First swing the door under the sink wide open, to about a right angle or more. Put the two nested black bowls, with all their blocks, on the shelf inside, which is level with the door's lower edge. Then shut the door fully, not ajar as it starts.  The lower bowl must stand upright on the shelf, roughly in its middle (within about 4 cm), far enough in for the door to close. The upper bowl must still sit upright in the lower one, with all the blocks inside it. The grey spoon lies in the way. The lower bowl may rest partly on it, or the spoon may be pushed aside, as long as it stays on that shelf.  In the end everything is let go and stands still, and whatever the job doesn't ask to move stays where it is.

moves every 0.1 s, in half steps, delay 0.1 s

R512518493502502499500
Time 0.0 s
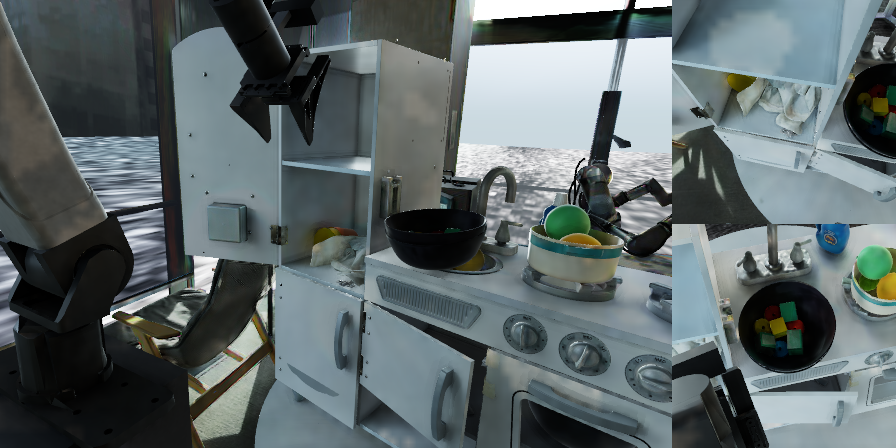C514 R482507404536567565587500451074

R525538487502506499500
R538562477502510499495
R543580473499510498495
R544582475501508497500
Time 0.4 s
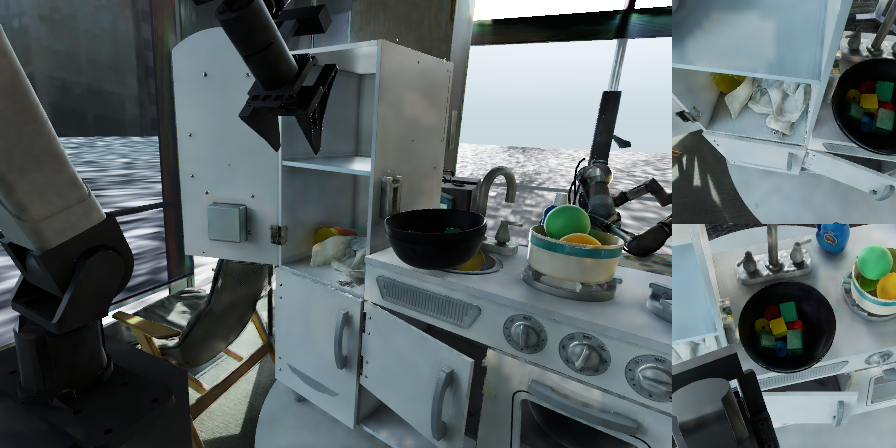C514 R488516400541567562584500445067

R545578479505506496500
R549570481508506494500
R549568483509506492500
R534546492508502492500
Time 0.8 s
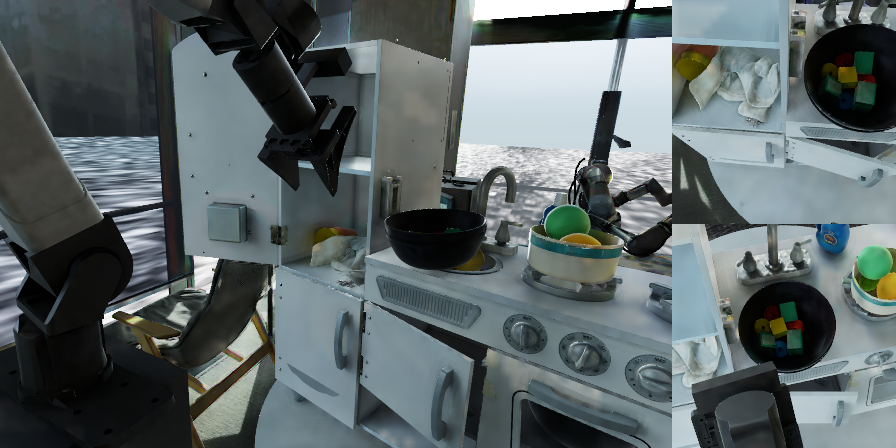C514 R495527395545566560580500440068

R534548494508502494493
R538554492508502494493
R544576481505506496500
R530570483
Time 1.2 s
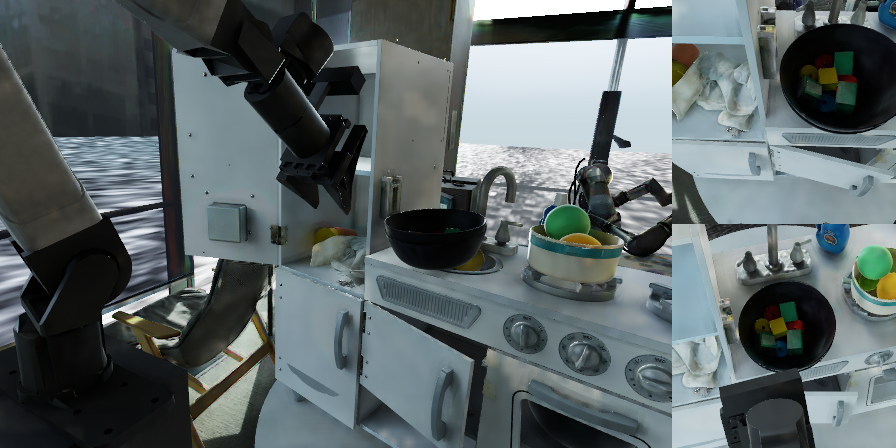C514 R502535392550563560576500436062

R530568485502502499495
R536566487505502496495
R544578481505506496500
R530566483
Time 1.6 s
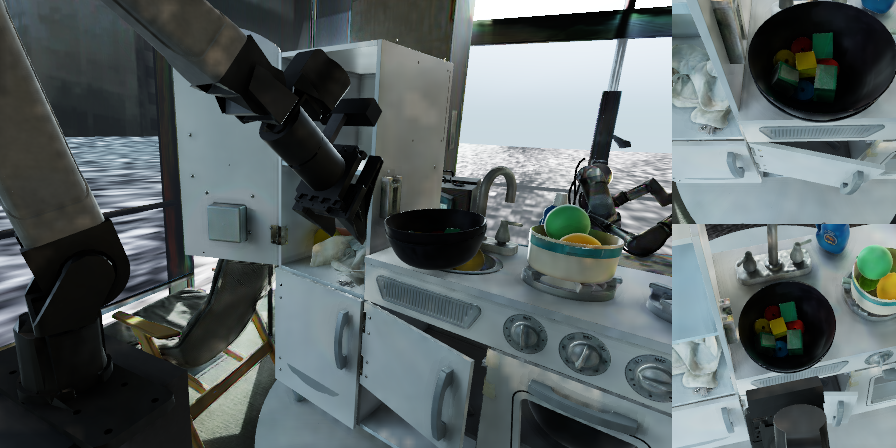C514 R508545389554562558573500432056

R529562486503502497500
R536560487506504493500
R543574479507506495500
R528564479
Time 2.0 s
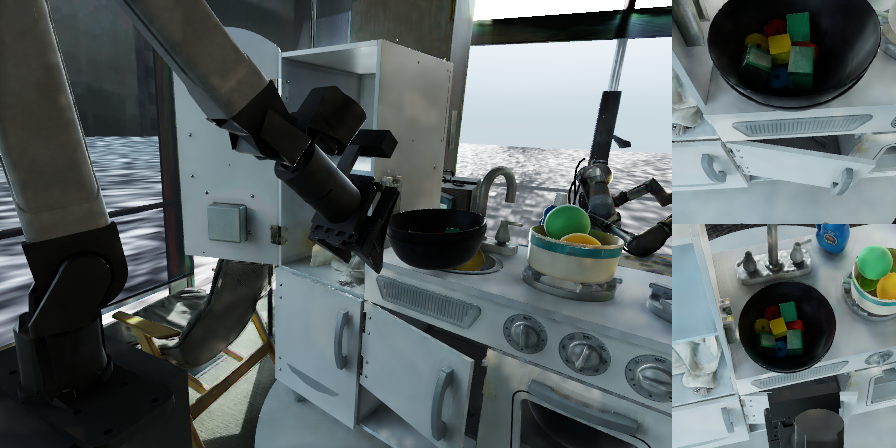C514 R514555386557561556570500428056

R529560481505504496494
R535556485506504493494
R542570480506506493500
R526560480
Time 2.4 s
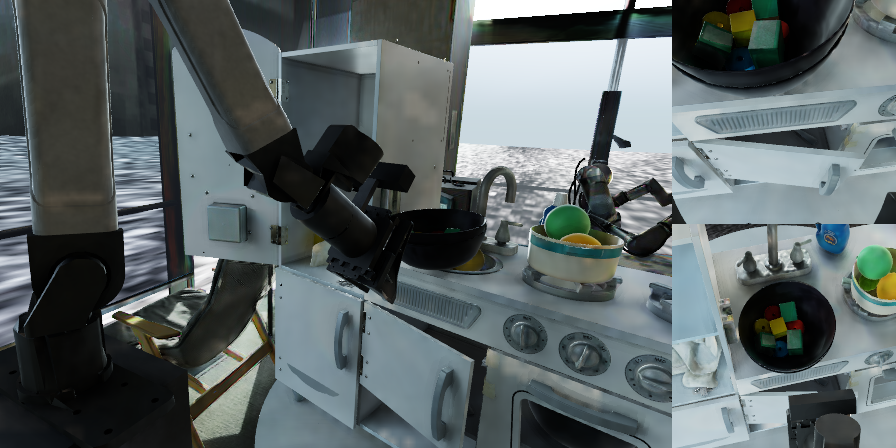C514 R520565383560559554566501425050

R525556483505502496500
R534554488506502493500
R542568482506506493500
R530554485503504497500
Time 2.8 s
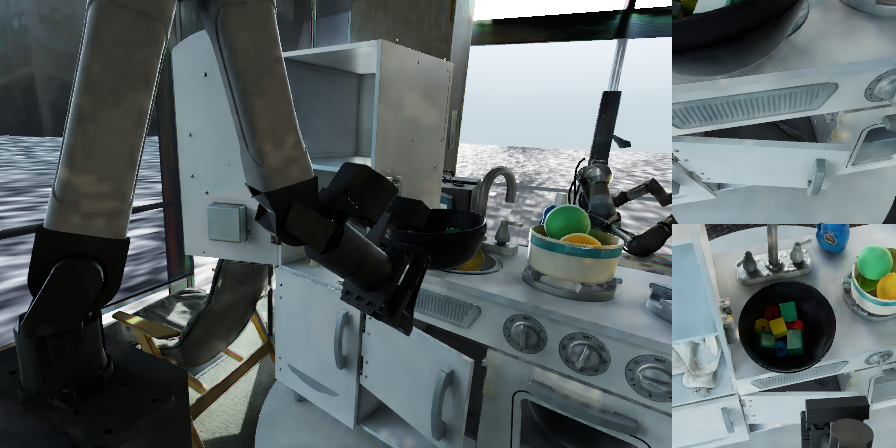C514 R525574380562558552563501423050

R540544498505502491492
R556538509506502489492
R563552510506504489500
R556562509504504494500
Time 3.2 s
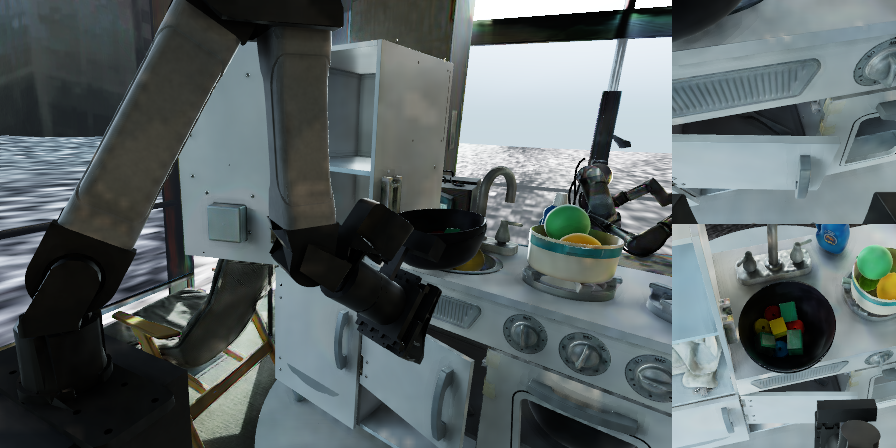C514 R532582380566556551561501421043

R546556511
R540546513
R533536510
R523534508
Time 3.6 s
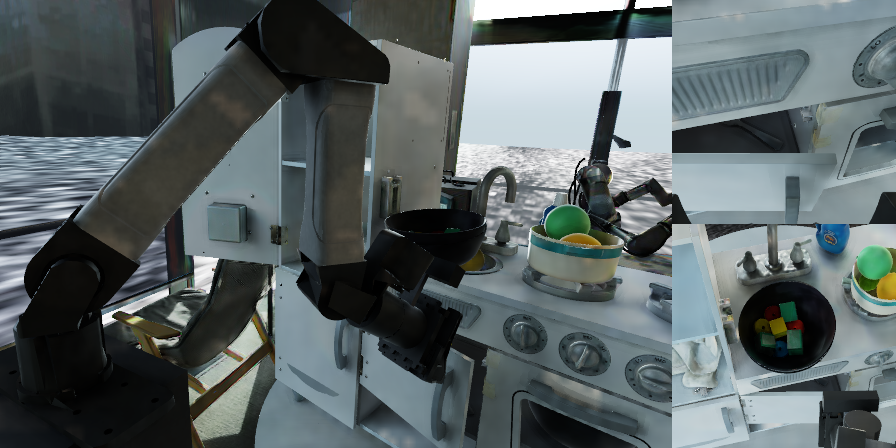C514 R541590383568553551560500420042

R513536505
R506536504
R503534501
R500532500
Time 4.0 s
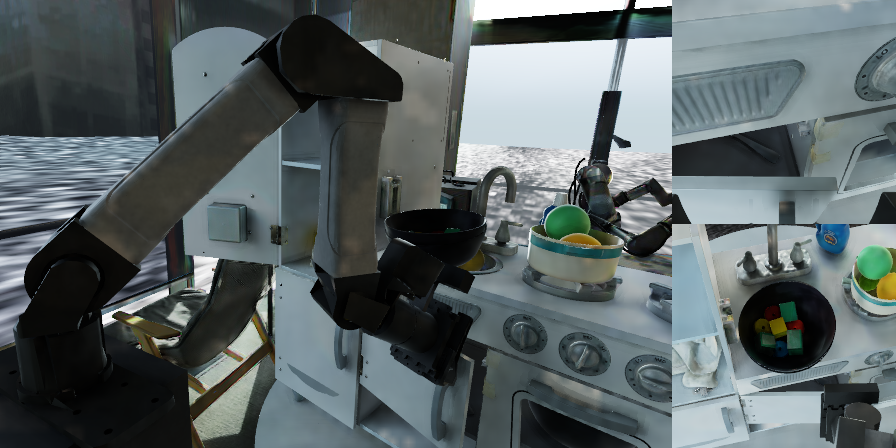C514 R544592385568552551560500420042

R498532501
R496534502498502505500
R494536501499502507500
R492532497497502508500
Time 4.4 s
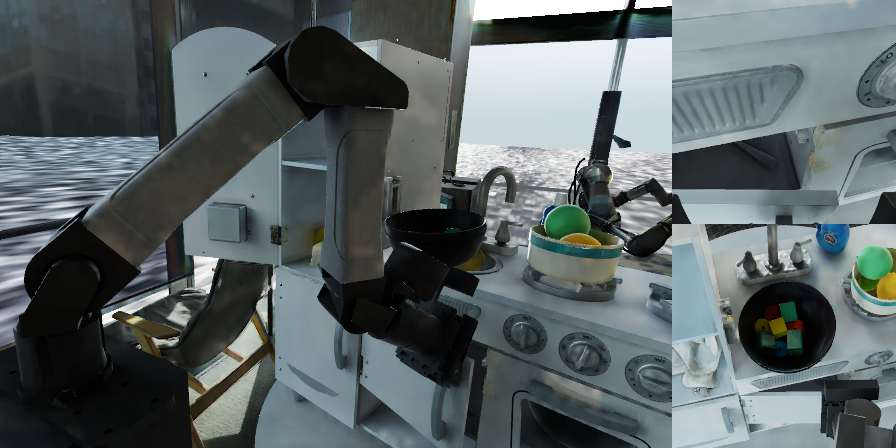C514 R546593385568552552560500420042

R490528496499502507500
R489524494498502505500
R486526493497502508500
R486526493497502508500
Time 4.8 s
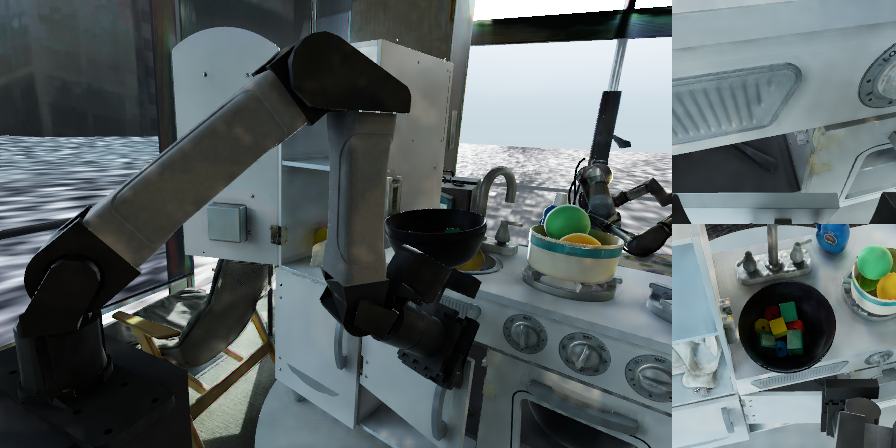C514 R547594386569551552560500420042

R486526493497502508500
R486524493496502506500
R489518494
R492508497
R494504501
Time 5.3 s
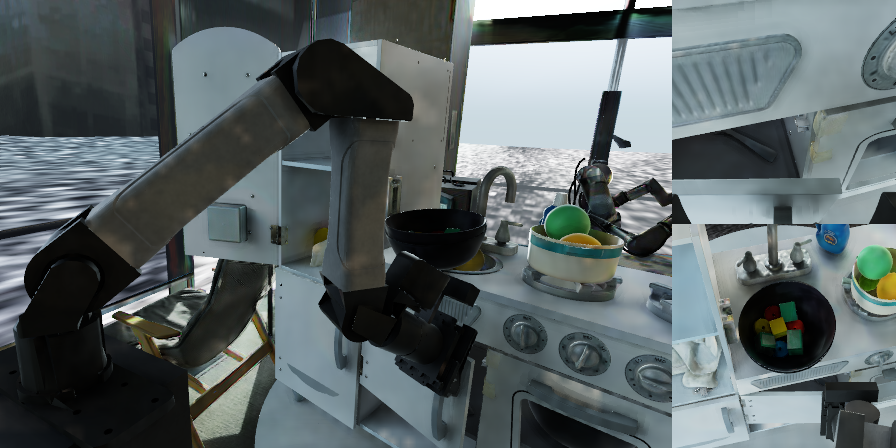C514 R545596385568553550559501419042

R494502501
R494502501
R496502500
R495502498
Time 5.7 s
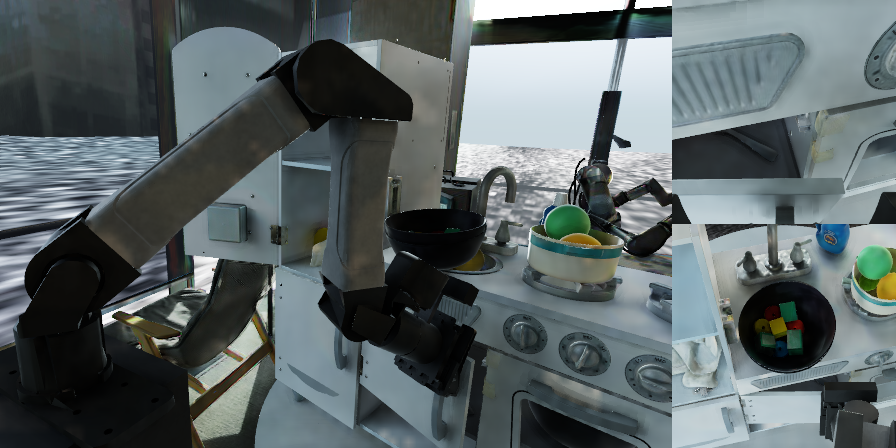C514 R545596385568554550559501420042

R495502498
R495502498
hold
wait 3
R500498500500498500465
